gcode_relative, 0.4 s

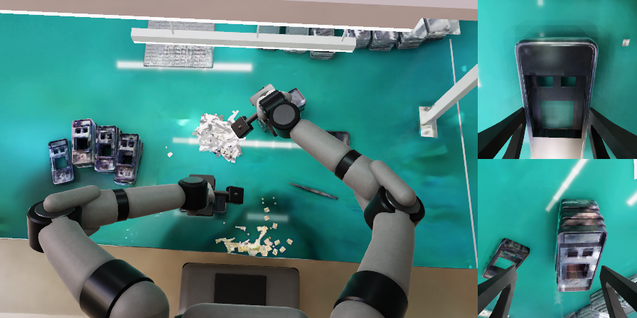R 537 -51 126, 17 -16 -97, 80 60 5, 74. L 315 125 23, 0 -1 -100, -100 -2 0, 54. Camera 76 19 1169, 31 1 -95, 7 -100 1

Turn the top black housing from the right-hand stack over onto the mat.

T1 G91 G1 X9.9 Y2.8 Z-4.1 A-3.9 B-1.4 C1.0 S75.5
T2 G91 G1 X0.3 Y-0.3 Z-0.1 A0.0 B0.0 C0.0 S44.3
